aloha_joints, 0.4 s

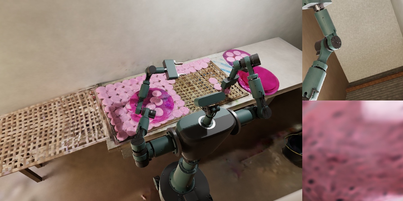R joints 40 93 44 95 44 57 -71, 380 -522 59, 0 0 -100, 17 -98 0, 65. L joints -155 -116 114 -58 -72 67 -111, 516 -130 309, -6 -98 -17, 91 -12 39, 83. Camera -396 481 1182, 61 -23 -76, -36 -93 0
[-2.698, -2.022, 1.986, -1.016, -1.259, 1.161, -1.938, 0.96, 0.699, 1.625, 0.759, 1.651, 0.771, 0.987, -1.234, 0.76]

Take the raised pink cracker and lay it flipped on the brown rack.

[-2.698, -2.022, 1.986, -1.016, -1.259, 1.161, -1.938, 0.96, 0.640, 1.599, 0.791, 1.664, 0.820, 0.920, -1.268, 0.73]
